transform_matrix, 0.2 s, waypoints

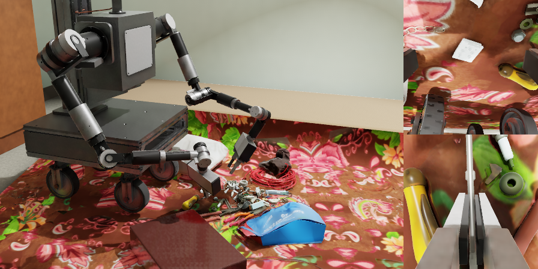R 389 -21 74, -6 42 -91, 87 -42 -25, 3. L 439 181 121, -46 -21 -86, 41 -91 0, 67. Camera 944 -1618 967, -32 88 -34, 94 34 0
right matrix: 0.486 0.872 -0.059 0.389 0.805 -0.421 0.417 -0.021 0.339 -0.250 -0.907 0.074; gripper: 0.003
left matrix: 0.783 0.415 -0.464 0.439 0.355 -0.910 -0.215 0.181 -0.511 0.003 -0.859 0.121; gripper: 0.067

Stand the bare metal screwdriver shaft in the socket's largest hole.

right matrix: 0.622 0.781 -0.060 0.389 0.726 -0.546 0.419 -0.020 0.294 -0.304 -0.906 0.088; gripper: 0.000
left matrix: 0.783 0.413 -0.465 0.439 0.353 -0.911 -0.214 0.182 -0.512 0.004 -0.859 0.121
